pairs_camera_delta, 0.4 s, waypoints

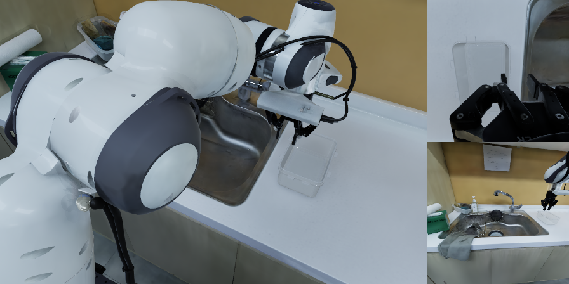R 191 -13 847, 0 70 71, -88 -34 34, 39. Camera 1051, 0 -67 -74

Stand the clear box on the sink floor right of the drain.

position x=+23 y=-17 z=+26 rotation rx=+2.4 ry=-0.8 rz=-0.8 grip=+1
